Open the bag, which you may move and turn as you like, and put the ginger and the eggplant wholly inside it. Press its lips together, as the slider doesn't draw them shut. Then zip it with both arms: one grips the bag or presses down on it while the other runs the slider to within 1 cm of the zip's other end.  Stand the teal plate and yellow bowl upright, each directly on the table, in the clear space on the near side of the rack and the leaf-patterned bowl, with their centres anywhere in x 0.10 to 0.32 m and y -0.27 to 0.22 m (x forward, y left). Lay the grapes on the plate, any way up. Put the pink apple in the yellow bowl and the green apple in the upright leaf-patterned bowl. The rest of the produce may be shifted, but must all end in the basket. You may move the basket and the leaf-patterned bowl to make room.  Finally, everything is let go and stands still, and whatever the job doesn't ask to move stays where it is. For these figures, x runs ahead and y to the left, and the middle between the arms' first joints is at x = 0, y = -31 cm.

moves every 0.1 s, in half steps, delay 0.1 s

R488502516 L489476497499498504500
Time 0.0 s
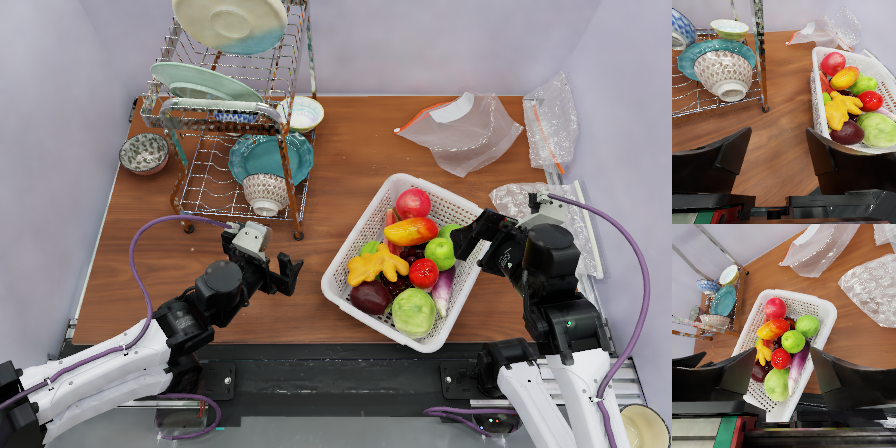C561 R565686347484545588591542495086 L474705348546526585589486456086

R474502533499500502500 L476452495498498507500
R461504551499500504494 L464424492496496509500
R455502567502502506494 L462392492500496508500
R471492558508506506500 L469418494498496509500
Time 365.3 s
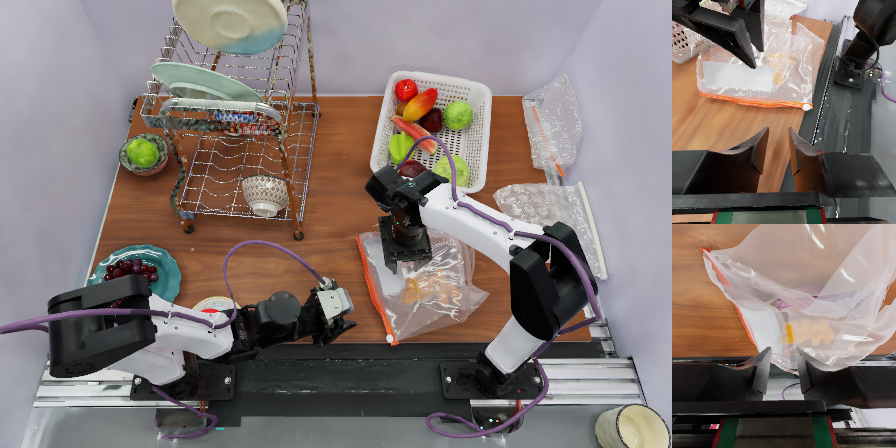C561 R539721346506599510599493510045 L510723321587533536538500407030

R552472529513496515512
R542490529515494516512
R530496531515494516508
R509502539520496517500
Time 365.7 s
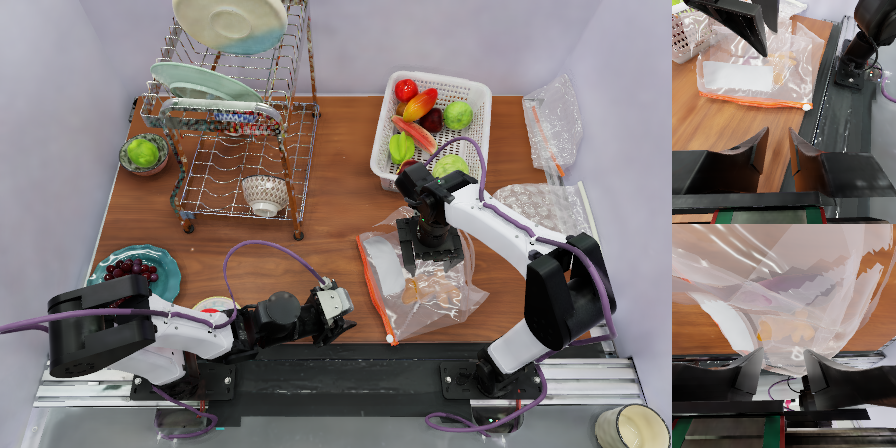C561 R553722344508600504599492510064 L510723321587533536538500407030

R487500548525494520500
R479496548526496519500
R475496549526498519500
R473494552526500519500
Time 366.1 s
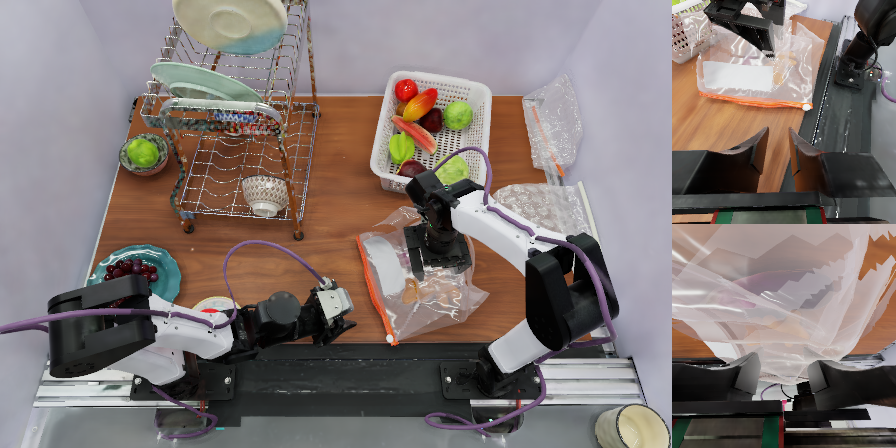C561 R555726343507600504599492512064 L510723321587533536538500407030

R473490552526500519500
R473490550524500518500
R473490550524500518500
R473492550524502518500
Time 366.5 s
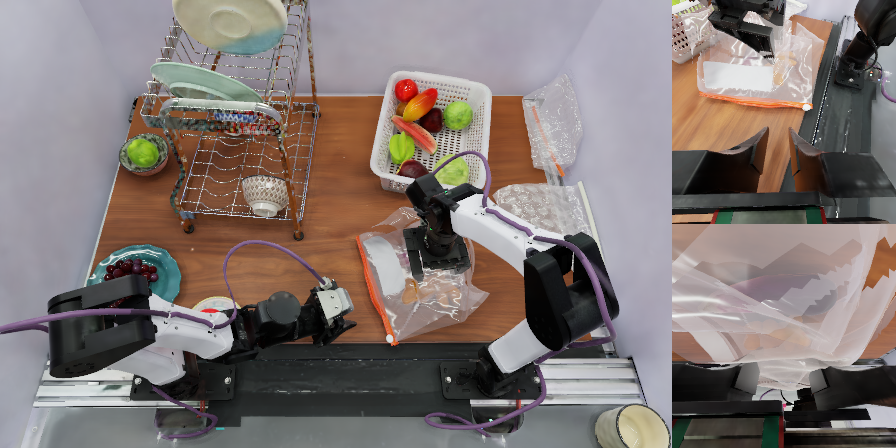C561 R555729344507600505599493513064 L510723321587533536538500407030

R475498549524502518500
R475504549523502516500
R475504549522502517500
R475504549521502515500
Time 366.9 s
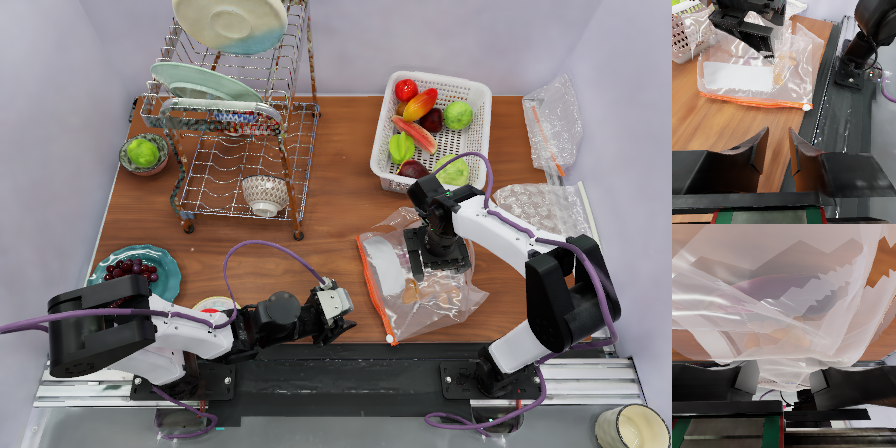C561 R555729344505600506599494513064 L510723321587533536538500407030

R475506549521502515500
R475506549521502515500
R475506549521502515500
R475506549521504515500
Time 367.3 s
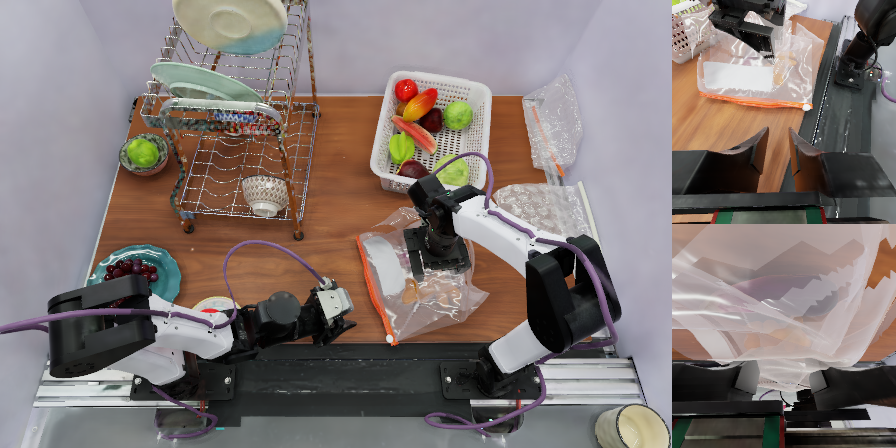C561 R555729344505600506599495513063 L510723321587533536538500407030

R475506549520504513500
R475506549522504512500
R475506549522504512500
R475506549522504512500
R477506548522504512500
R477506548520504513500
R477506550520504513500
R477506550520504513500
R477506548520504513500
R475506549520504513500
R475506549520504513500
R475506549520504513500
R500500500500500500500
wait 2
R499500504
R499502504 L519504492500498500500
R499504504 L539508484500496500500
R499506504 L558510479500492500500
R499508504 L572504483499488498500
R499508504 L573488493502484491500
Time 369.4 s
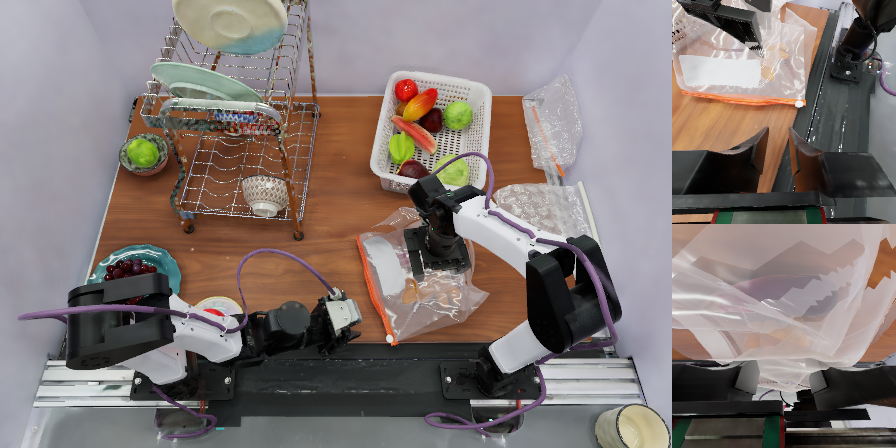C561 R554729344504600506599495513063 L514727316587537533535501406030

R499510504 L565484500501482489500
R499510504 L551488504502484491500
R499510504 L536488508500486492500
R499510504 L532488509500486494500
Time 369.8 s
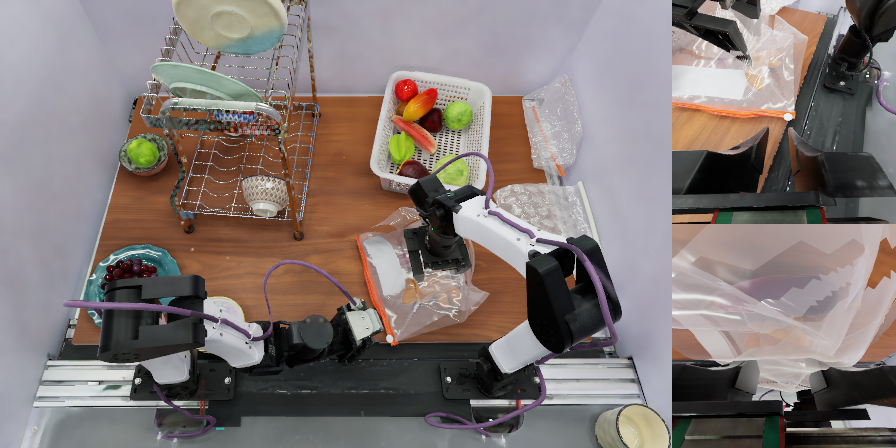C561 R554729344504600506599495513063 L522728314586535536538501408030

R499510504 L531488506500488494500
R499510504 L534490503500490494500
R499510504 L532492501501490496500
R499510504 L524494505499490496500
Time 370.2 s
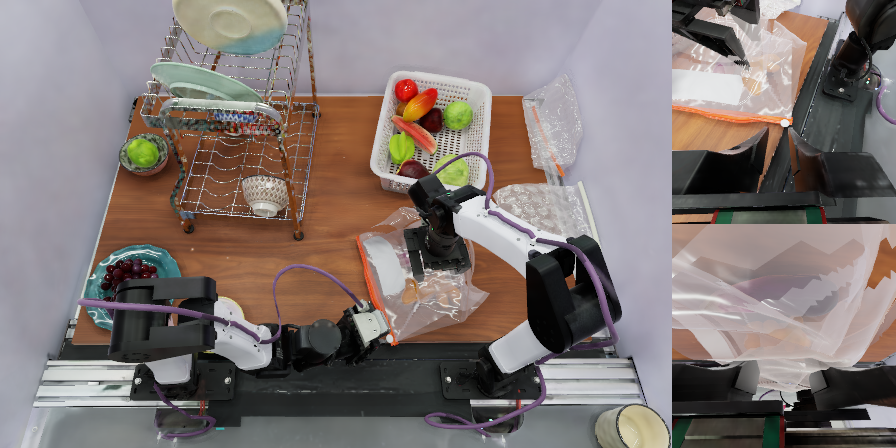C561 R554729344504600506599495513063 L525728313586534538541501409030

R497510505 L524492503499492496500
R499510504 L524494503499492496500
R499510504 L524496503499492496500
R499510504 L521498502499492498500
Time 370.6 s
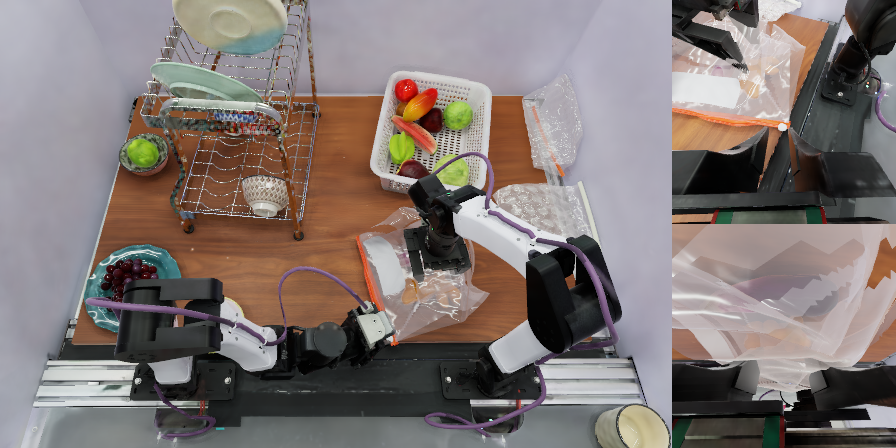C561 R554729344504600506599495513063 L528727313585534540542501409030

R499510504 L516494506499492498500
R499510504 L514492506499494496500
R499510504 L512494507499494498500
R499510504 L510496507499494498500
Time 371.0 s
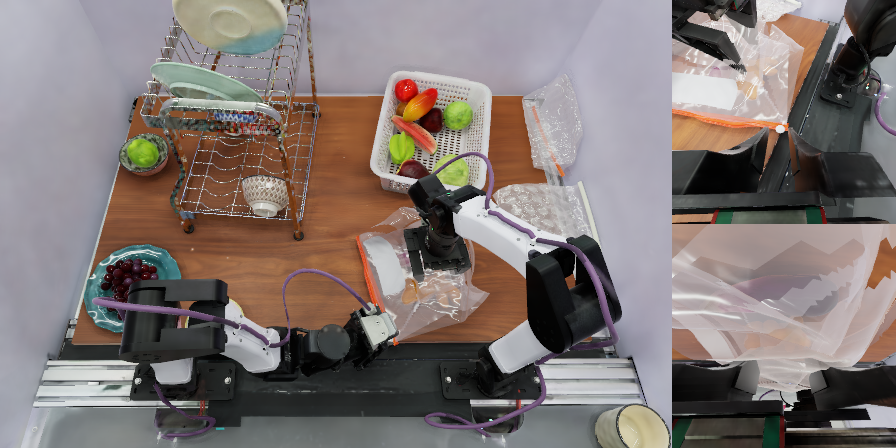C561 R554729344504600506599495513063 L528727312585534540542501409030

R499510504 L510496507499494498500
R499510504 L510496505
R499510504 L505500503
R499510504
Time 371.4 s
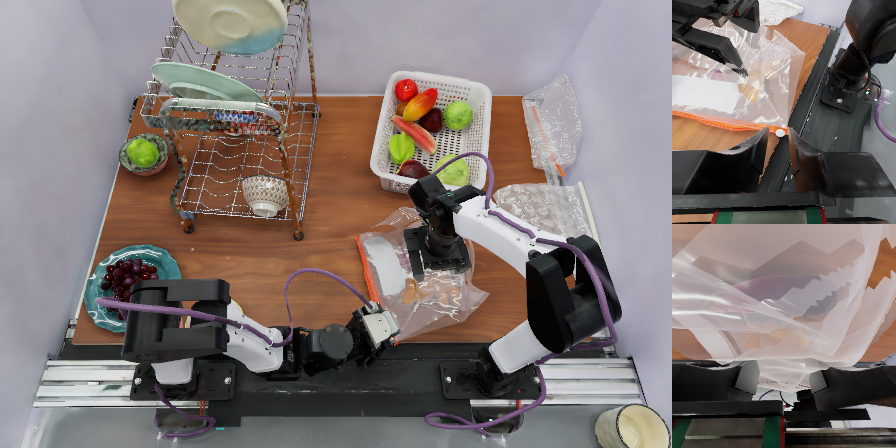C561 R554729344504600506599495513063 L530726313585532542544500410030

R499510504 L498506499
R499510504 L498506499
R499510504 L498504499
R499510504
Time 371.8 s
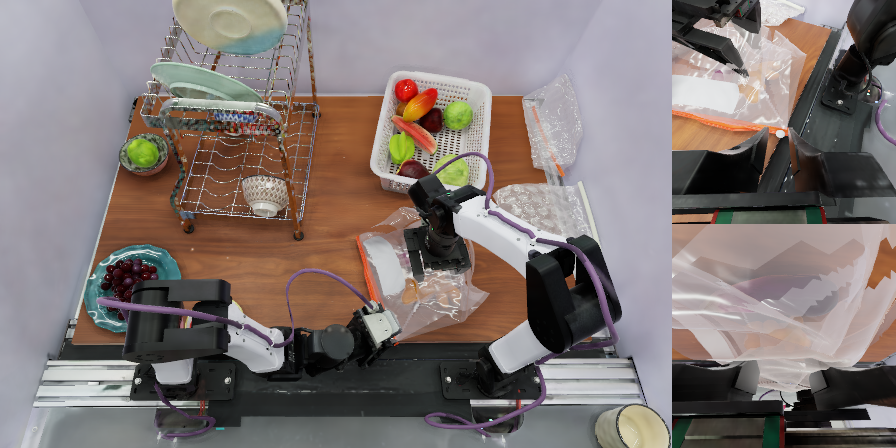C561 R554729344504600506599495513063 L530727313584533543545500411030

R499510504
R499510504
R499510504
R499510504
R499510504 L504504501
R499510504 L509512504
R499510504 L514516504
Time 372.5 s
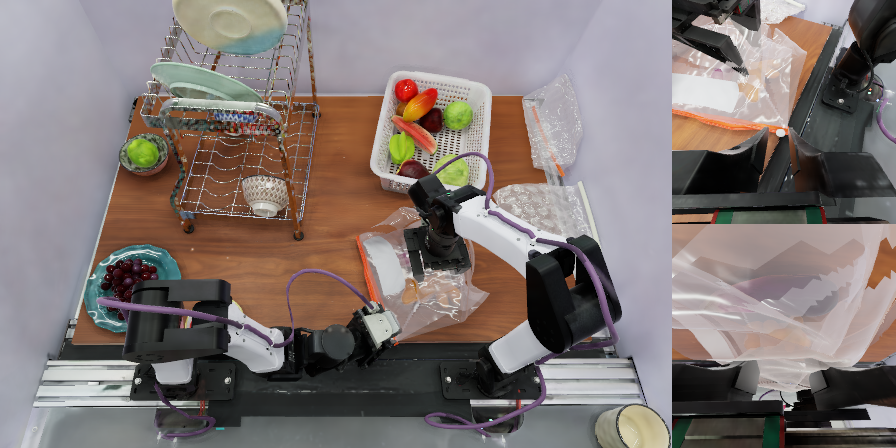C561 R554729344504600506599495513063 L530727313584534543545501411030

R499510504 L516516506
R499510504 L518510505502502493500
R499510504 L518506503502502491500
R499510504 L515506502502502491500
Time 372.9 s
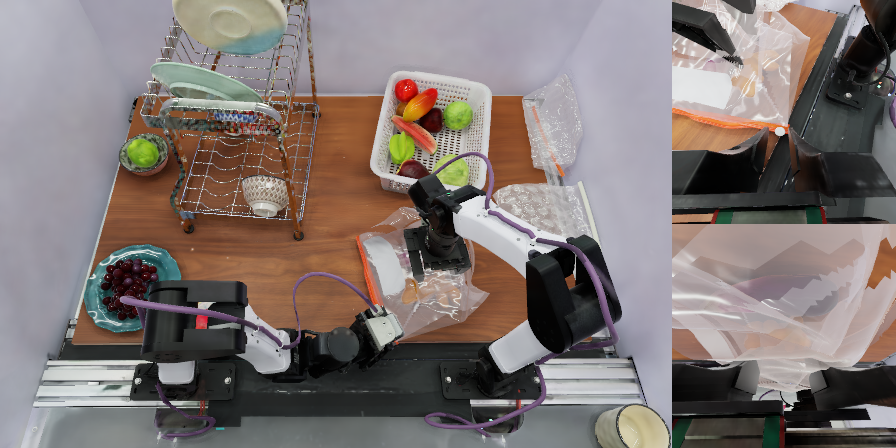C561 R554729344504600506599495513063 L530733313583536542545502411030

R499510504 L513504502502502491500
R499510504 L511498503501502489500
R499510504 L511498501502502491500
R499510504 L509500502502502491500
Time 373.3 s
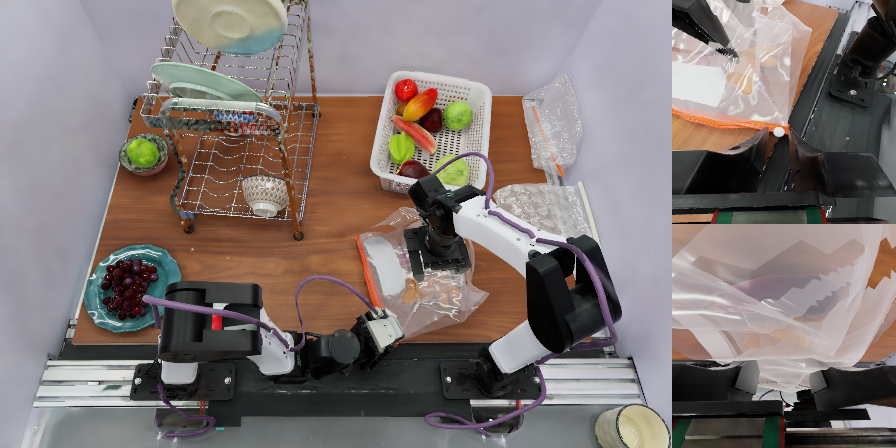C561 R554729344504600506599495513063 L531735313583535543545501411030

R499510504 L507498502502502493500
R499510504 L507500502502502493500
R499510504 L505500503503502495500
R499510504 L503500503
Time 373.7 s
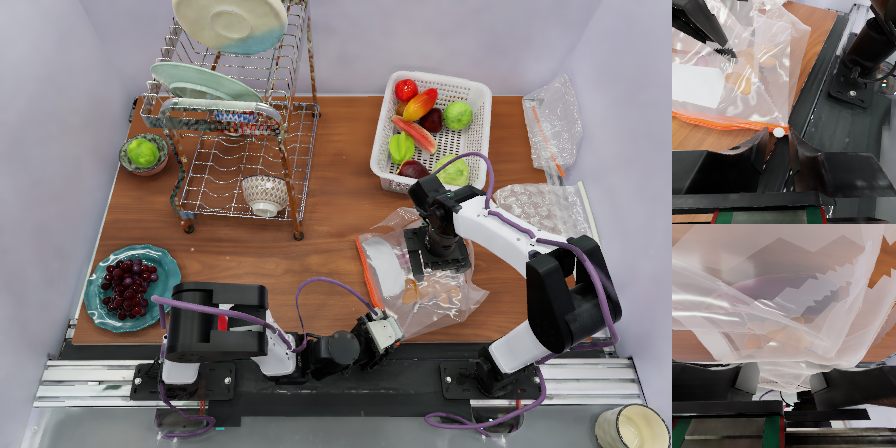C561 R554729344504600506599495513063 L532736313584534542545501411030

R500510506 L503498503
R500510506 L503498503
R500510506 L503498503
R500510506 L503498503
R500510506 L501498504
R500510506 L501498504
R500510506 L501498504
R500510506 L501498504
R500510506 L501498504
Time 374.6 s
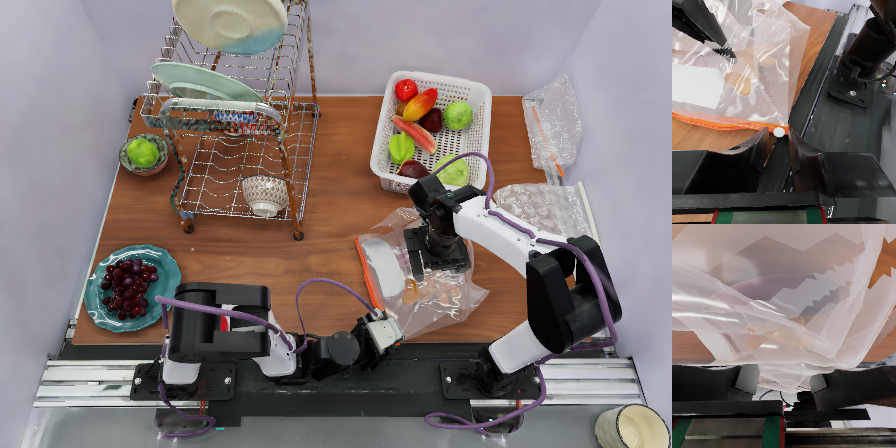C561 R554729344504600506599495513063 L532736313584534542545501411030

R500510506 L501498504
R500510506 L501498504
R500510506 L501498504
R499510504 L501498504501502498470
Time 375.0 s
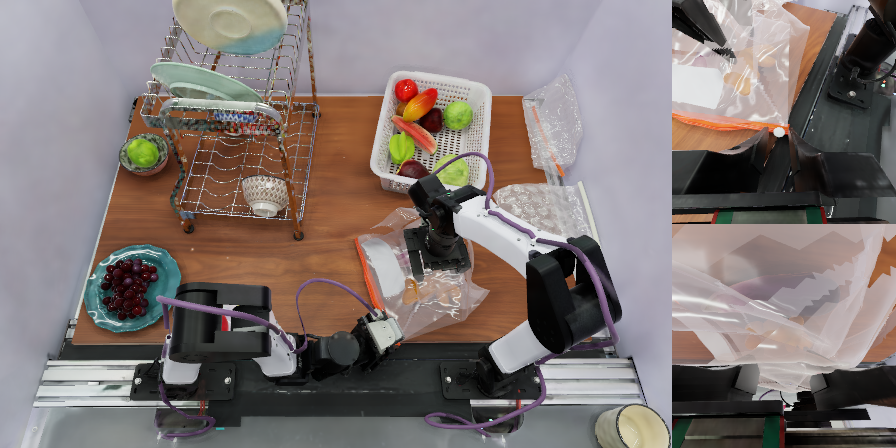C561 R554729344504600506599495513063 L532736313584534542545501411030

R500510506 L501498504501502498470
R500510506 L501498504501502498474
R500510506 L500496508501500498479
R499510504 L500496513501500498484
